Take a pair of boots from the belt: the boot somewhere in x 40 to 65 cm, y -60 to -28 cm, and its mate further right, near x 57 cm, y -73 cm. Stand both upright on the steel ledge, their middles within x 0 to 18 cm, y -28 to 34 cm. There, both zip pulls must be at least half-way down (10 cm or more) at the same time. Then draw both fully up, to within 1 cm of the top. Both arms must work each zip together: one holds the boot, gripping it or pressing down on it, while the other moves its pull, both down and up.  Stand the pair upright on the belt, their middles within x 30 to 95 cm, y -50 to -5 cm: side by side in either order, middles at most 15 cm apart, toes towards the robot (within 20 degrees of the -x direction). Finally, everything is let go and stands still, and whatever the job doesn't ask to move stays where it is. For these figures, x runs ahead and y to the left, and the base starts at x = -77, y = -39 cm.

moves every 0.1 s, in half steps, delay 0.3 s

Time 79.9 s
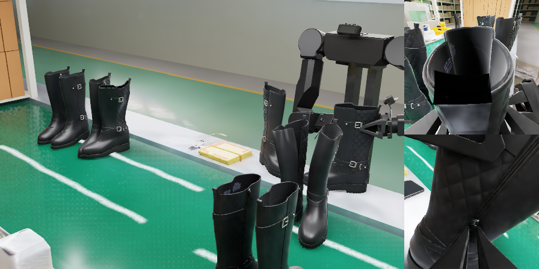C520 R636653636479514403413452512010e609667747 L639632628405513528528501596050e755616638

R497438497e476482471 L501522499
R499428496493498501491 L503520497
R499428499493500501491 L503520500
R500426497493500498491 L503518497
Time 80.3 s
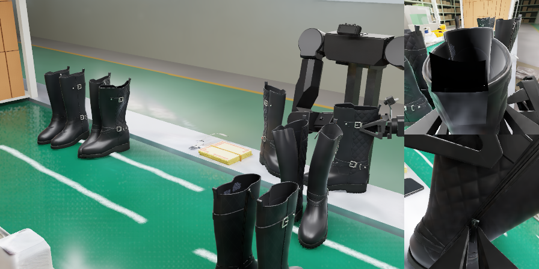C520 R635649636478517404414451511010e607665744 L639632627405512527528502596050e755616639

R500424497493500498491 L503518497
R501408499489498497491e478474461 L504518496
R502392496483498496491e475470455 L504518496
R502378496479498498491 L506518497
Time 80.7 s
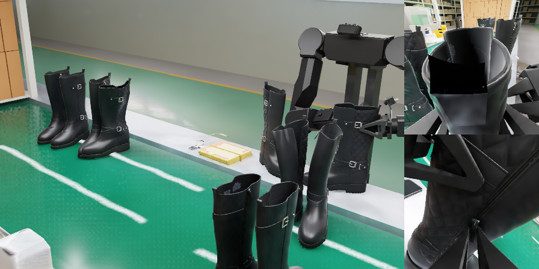C520 R635646636478521405415449509011e604663741 L639632627404511527528502596050e755617639

R504368499478496496491 L504520502503500494490
R506360500476496495491 L506520503503502494490
R507348499471498494491 L506522503502502493490
R507356499469498493492e483462448 L504514504502500493490
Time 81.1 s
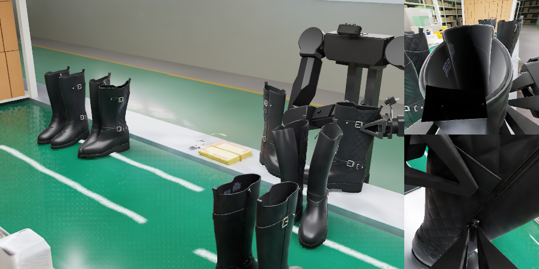C520 R634642635477527406415447505010e600659736 L639631626404510527527503596050e755617639

R503392500476498495492e479464459 L504506504503500492490
R504400502478496496492 L504506507502502493490
R500500500500500500492 L500500500500500500490 B500500500
R500500500500500500492
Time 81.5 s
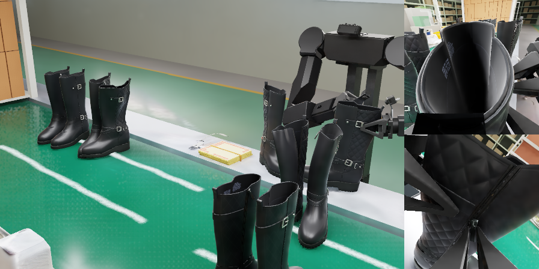C520 R634631634478522405415448508009e599657732 L639631626404511526526502597050e755617639

hold
R504488502
R503492500
R501492501497500497540
